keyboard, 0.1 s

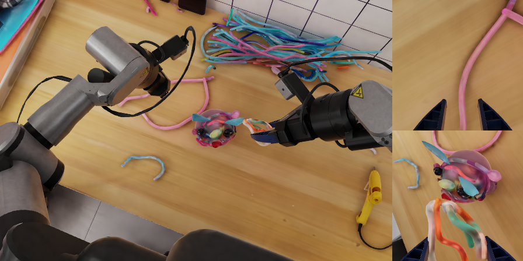R 148 970 238, -60 80 7, 69 48 54, 49. L -89 1094 406, 23 95 20, 65 0 -76, 29. Camera 1164, 0 97 24, 100 0 0

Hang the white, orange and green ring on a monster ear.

R> a3 f1 w5 x43
